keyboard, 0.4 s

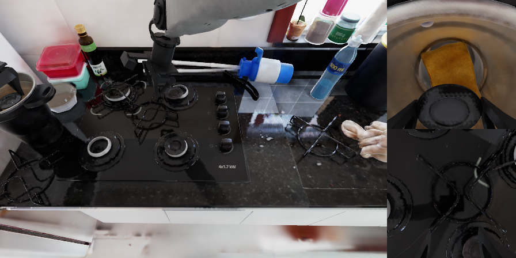R -119 405 452, -31 94 -15, -45 0 89, 51. L -509 380 374, 9 100 -4, -37 -1 -93, 65. Base. Head 0 54. Camera 543, 0 81 59, 100 0 0

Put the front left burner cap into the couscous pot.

R> a20 f6 w3 q1 L> f21 s2 x41
